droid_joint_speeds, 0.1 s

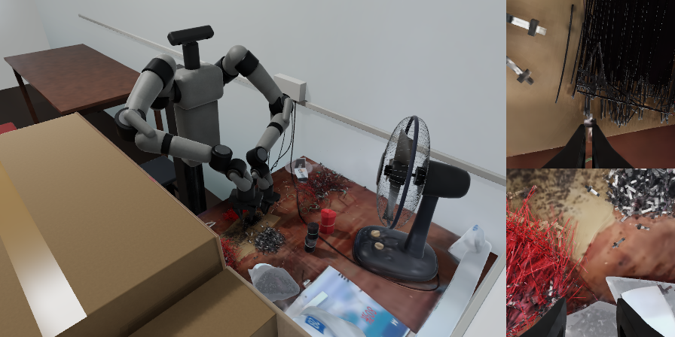R joints -56 48 -64 -102 -22 7 -75, 456 -142 164, 0 0 -100, 81 59 0, 30. L joints -39 24 -73 -100 0 74 -38, 362 37 21, 0 0 -100, -98 -19 0, 4. Camera 1103 -692 942, -61 55 -56, 67 74 0

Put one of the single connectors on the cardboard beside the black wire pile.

[0.00, 0.00, 0.00, 0.00, 0.00, 0.00, -0.01, 0.67, -0.02, -0.02, 0.02, 0.02, 0.01, 0.09, 0.02, 1.00]
